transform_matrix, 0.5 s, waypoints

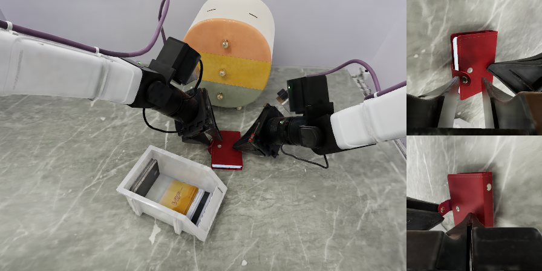R 376 -113 35, 55 55 -63, -10 -71 -70, 0. L 379 -48 53, 36 -54 -76, -3 -82 57, 29. Camera -14 -20 501, 66 -1 -75, 1 -100 3
right matrix: 0.831 -0.096 0.548 0.376 -0.445 -0.705 0.552 -0.113 0.333 -0.702 -0.629 0.035; gripper: 0.000
left matrix: 0.932 -0.027 0.361 0.379 0.186 -0.819 -0.542 -0.048 0.310 0.573 -0.759 0.053; gripper: 0.029

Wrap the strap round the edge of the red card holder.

right matrix: 0.813 -0.114 0.571 0.380 -0.466 -0.714 0.522 -0.118 0.348 -0.691 -0.634 0.030
left matrix: 0.920 -0.036 0.391 0.382 0.206 -0.803 -0.560 -0.064 0.334 0.595 -0.731 0.057; gripper: 0.028
